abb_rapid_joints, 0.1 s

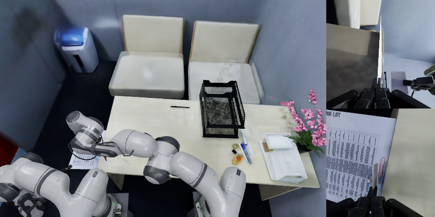R joints 63 65 3 -43 -2 107 58, 351 405 90, 0 -3 -100, 9 -100 3, 2. L joints 69 74 15 -100 -67 68 79, 258 585 -52, 76 -64 12, 2 21 98, 2. Camera -143 -1 1271, 54 -3 -84, -2 -100 2
T_ROB_R: MoveAbsJ [62.5,65.3,2.6,-43.4,-2.4,107.2,58.3], vmax, fine, tool0;
T_ROB_R: g_MoveTo 2.5;
T_ROB_L: MoveAbsJ [69.1,73.8,15.3,-99.8,-67.2,67.7,78.7], vmax, fine, tool0;
T_ROB_L: g_MoveTo 1.9;

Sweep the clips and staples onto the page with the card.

T_ROB_R: MoveAbsJ [62.2,65.1,3.2,-43.8,-3.1,107.5,58.6], vmax, fine, tool0;
T_ROB_R: g_MoveTo 0.0;
T_ROB_L: MoveAbsJ [69.0,73.6,15.4,-100.2,-67.0,67.7,78.9], vmax, fine, tool0;
T_ROB_L: g_MoveTo 0.1;
